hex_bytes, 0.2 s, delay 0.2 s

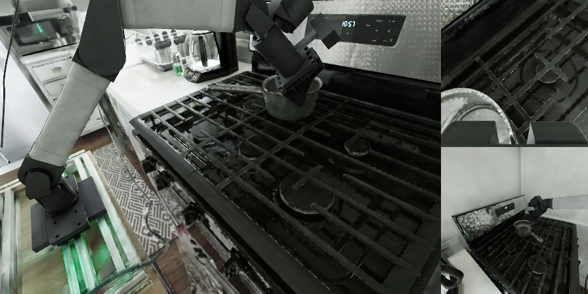R 162 271 508, 65 75 9, -6 17 -98, 5. Camera 365, -8 60 79, 99 13 0

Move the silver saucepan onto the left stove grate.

8767C57397FB7F37FFFFF
